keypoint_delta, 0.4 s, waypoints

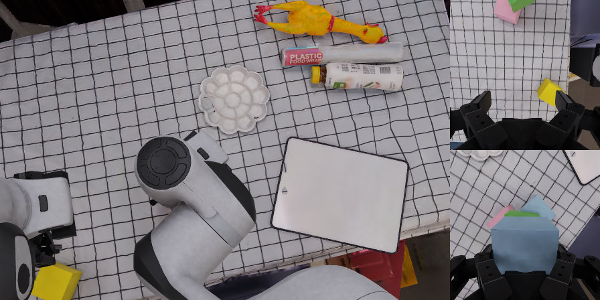R -76 883 110, 0 100 1, 69 1 -73, 65. L -290 776 51, 0 100 1, 21 1 -98, 85. Camera 1096, 0 98 22, 100 0 0

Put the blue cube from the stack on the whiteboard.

R647520517527500470473499528
